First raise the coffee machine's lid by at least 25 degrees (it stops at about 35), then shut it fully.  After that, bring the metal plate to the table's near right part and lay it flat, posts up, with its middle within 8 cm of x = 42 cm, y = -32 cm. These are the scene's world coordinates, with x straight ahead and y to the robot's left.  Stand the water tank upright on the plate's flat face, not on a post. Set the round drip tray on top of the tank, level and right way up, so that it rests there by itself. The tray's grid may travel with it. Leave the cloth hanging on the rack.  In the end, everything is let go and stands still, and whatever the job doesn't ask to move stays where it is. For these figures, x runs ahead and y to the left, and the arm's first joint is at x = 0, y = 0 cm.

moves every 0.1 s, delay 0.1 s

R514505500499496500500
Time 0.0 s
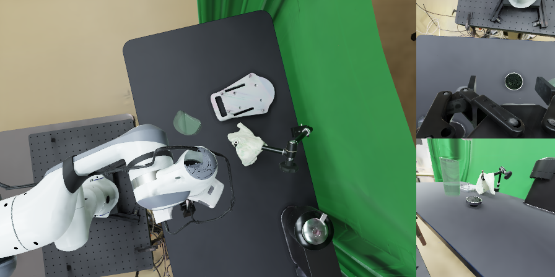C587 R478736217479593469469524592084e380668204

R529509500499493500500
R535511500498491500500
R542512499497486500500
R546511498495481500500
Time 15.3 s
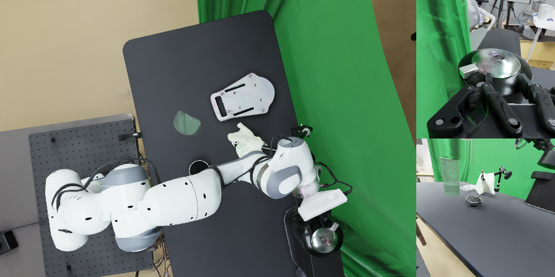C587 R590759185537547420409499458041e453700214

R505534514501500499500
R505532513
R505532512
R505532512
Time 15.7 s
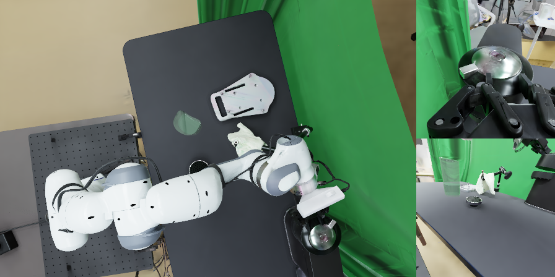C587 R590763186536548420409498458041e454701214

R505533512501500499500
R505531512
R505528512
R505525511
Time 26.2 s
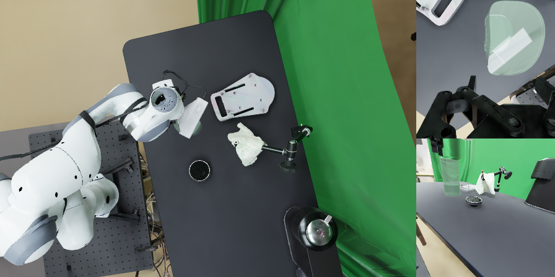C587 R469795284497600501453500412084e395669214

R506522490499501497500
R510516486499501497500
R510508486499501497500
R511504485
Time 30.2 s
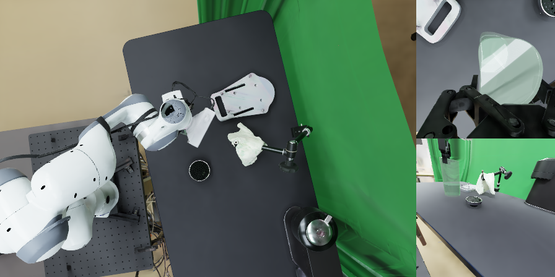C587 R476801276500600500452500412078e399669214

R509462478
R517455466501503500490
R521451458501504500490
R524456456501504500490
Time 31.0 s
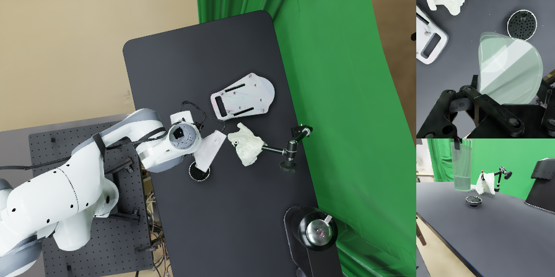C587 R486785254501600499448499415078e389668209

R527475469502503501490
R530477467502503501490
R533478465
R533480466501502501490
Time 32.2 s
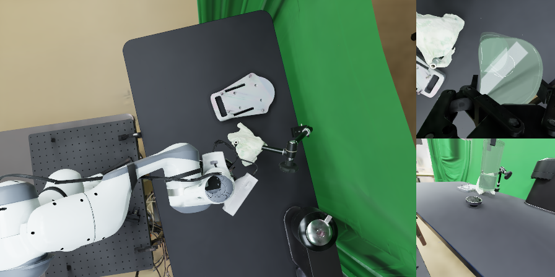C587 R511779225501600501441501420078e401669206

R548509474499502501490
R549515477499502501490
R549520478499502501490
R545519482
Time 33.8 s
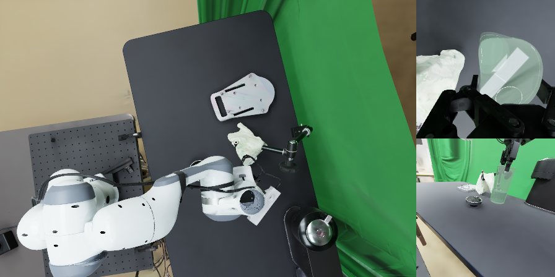C587 R529799216498600501438500422078e426677206

R511508494
R510505494
R510502494
R510500494
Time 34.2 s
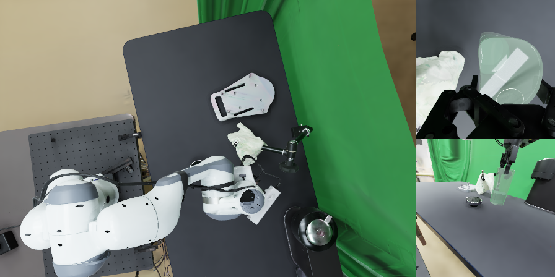C587 R529801216498600501438500422078e427677206

R510500494
R510500494
R510500494
R509500495
R507500497
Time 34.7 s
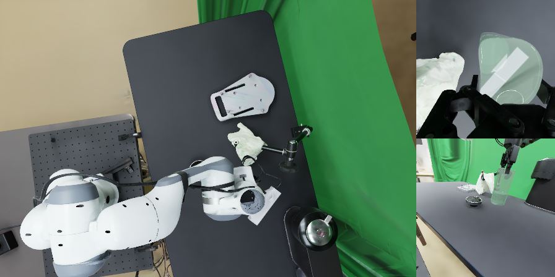C587 R530801215499600500438500422078e427677206

R505500499
R503499501
hold
hold
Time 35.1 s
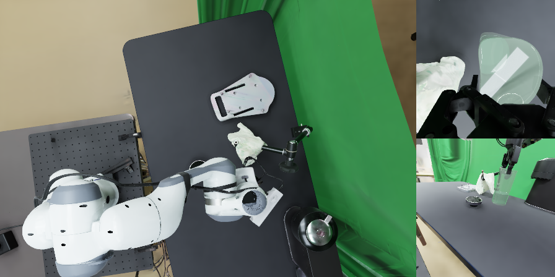C587 R532801214500600500438500422078e428678206

R498500501
R498500501
R498500500
R498500500
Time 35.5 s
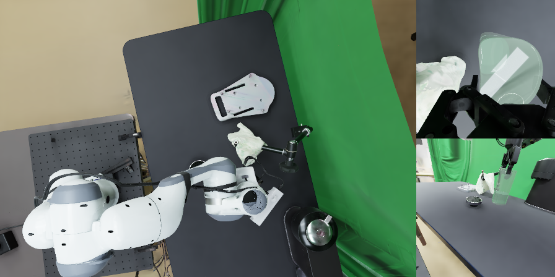C587 R532801214500600500438500422078e428678206

R498500500
hold
R498499500500501500514
R498499500500501500507
R498499500500501500507
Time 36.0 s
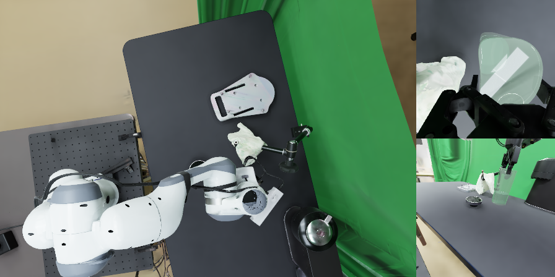C587 R532801214500600500438500422082e428678206

R498500500
R496502500
R495504500
R495504500
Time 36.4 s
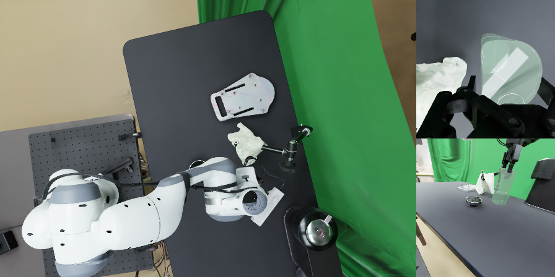C587 R533800214501600500438500422084e428678206

R496504500
R497503500
R498502500
hold
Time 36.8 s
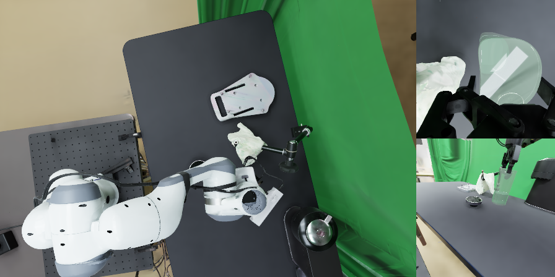C587 R532801214500600500437500422084e428678206

R497494503
R495486506
R492480508
R490475510
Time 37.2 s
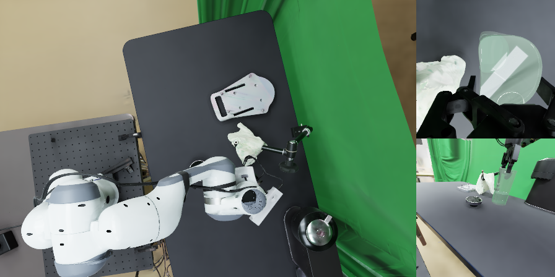C587 R531799215500600500437500422084e426677206

R488472510
R486472510
R476474514501499500500
R467476517
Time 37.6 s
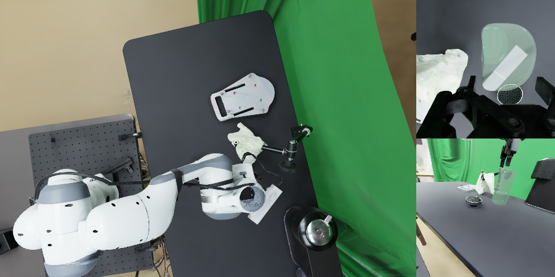C587 R528792218500600500437500422084e421674206

R470483515
R464490516501498500500
R460497516
R457502517501497500500
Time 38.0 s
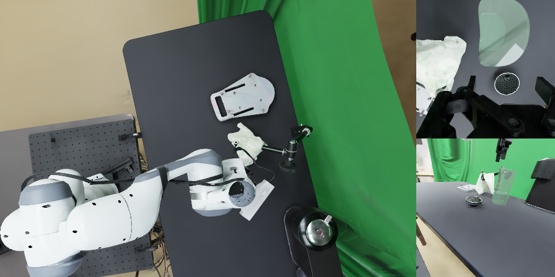C587 R519788222499600499439499421084e413672206

R456509518501497500500
R457514518501497498500
R459518517502497497500
R461523515502497497500
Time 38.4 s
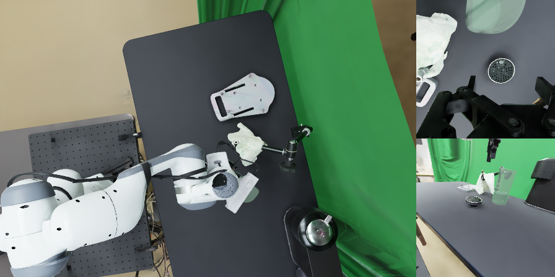C587 R506792227497600498442497419084e406670207

R463526514502498497500
R466527513502498497500
R468530513502498498500
R471532512503497498500
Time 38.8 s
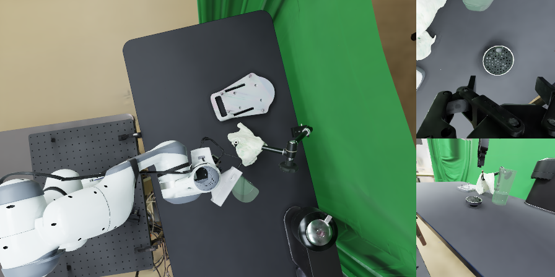C587 R495801229497600498444497417084e402669207

R473533511503498497500
R476535510502498497500
R480536509502498498500
R485534509502498498500
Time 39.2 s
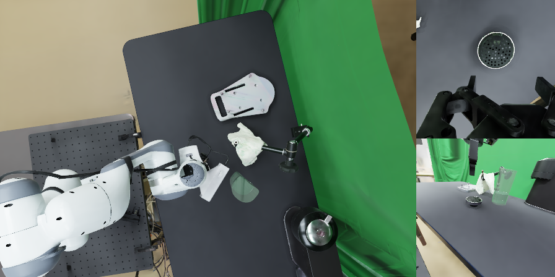C587 R485812231498600499447498415084e402669208

R490529508502498498500
R495526508
R499522507
R501519507
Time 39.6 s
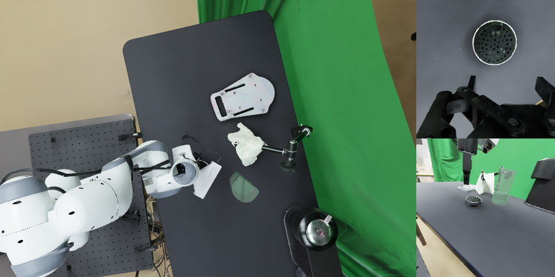C587 R481820232498600499448499415084e406670209

R503516506
R503514506
R504513506
R503512505
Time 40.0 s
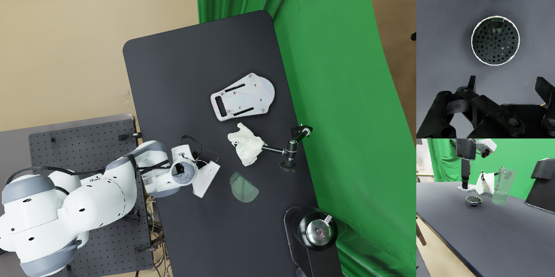C587 R480823232498600500448499415084e410671210

R503512505
R503510505
R504507505
R505505505
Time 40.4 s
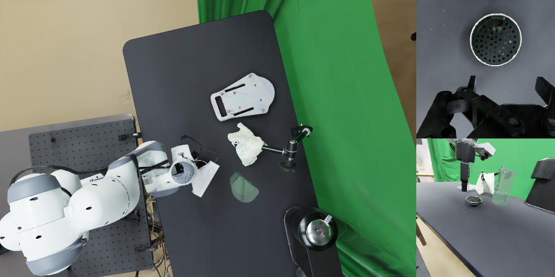C587 R480826232498600500448499415084e412671210

R506503504
R506502504
R505502503
R504502502
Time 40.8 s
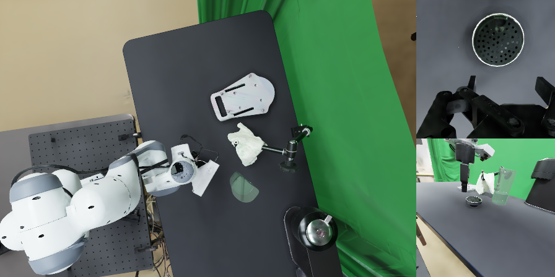C587 R480826234500600500448500415084e413672210

R503501500
R503500499
R503500498
R502499499
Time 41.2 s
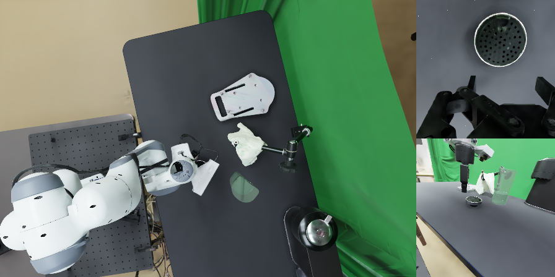C587 R481827234500600500448500415084e413672211

hold
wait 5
R500509500
R501518501
R502526501
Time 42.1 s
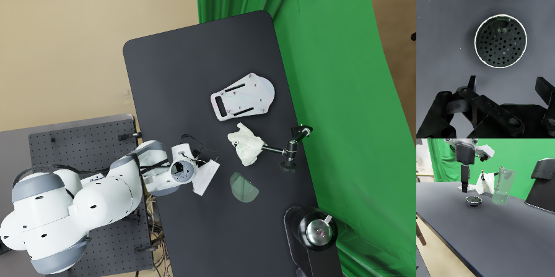C587 R481828234500600500449500414084e416673211

R504531501
R504532501
R504530499
R505528498
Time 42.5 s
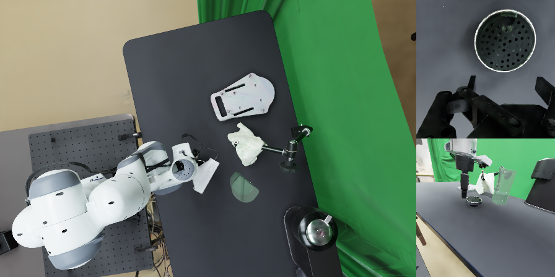C587 R481836234499600501449500414084e423676212

R506524498
R506518498
R508513497
R509508496
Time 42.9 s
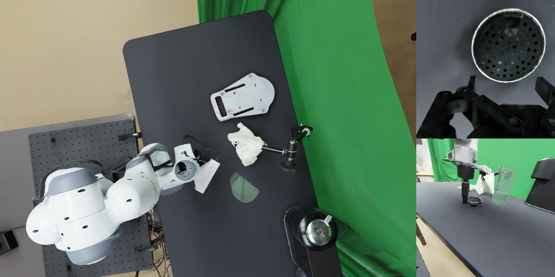C587 R482842234499600501448500414084e430680213

R510505496
R510503495
R511502494
R511502493
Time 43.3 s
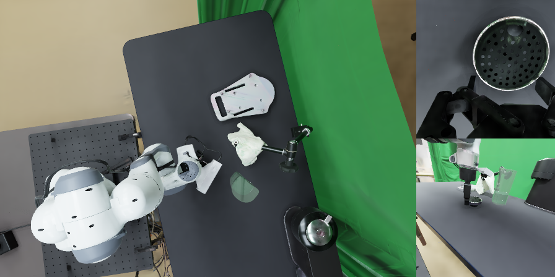C587 R484843233499600501448500415084e432681213

R508501493
R505501494
R503501494
R502501495
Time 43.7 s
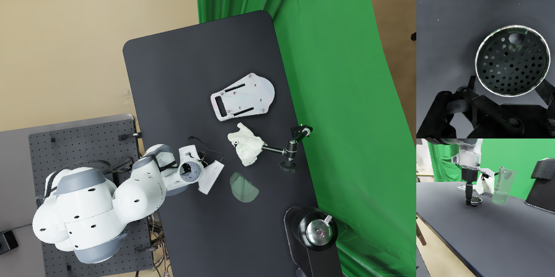C587 R486843233500600501447501415084e433681213

R501501495
R501500495
R501500496
R501500498
hold
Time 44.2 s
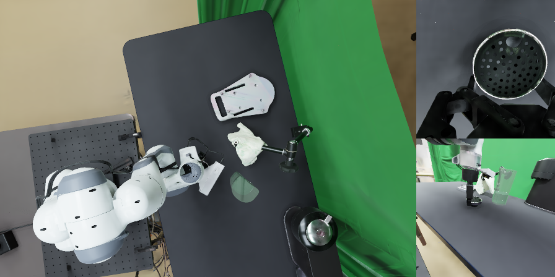C587 R486844231500600500448500415084e433682213

hold
hold
hold
hold
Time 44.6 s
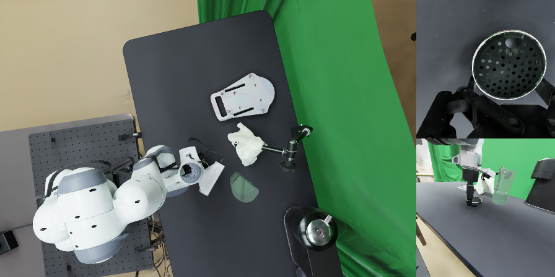C587 R486843231500600500448500414084e433682213

hold
hold
hold
R500500500500500500460
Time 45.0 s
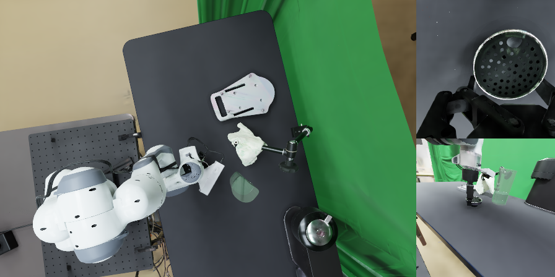C587 R486843232500600500448500414084e433682213

R499500500500500500460
R499500500500500500460
R499500500500500501460
R498491503500500501460
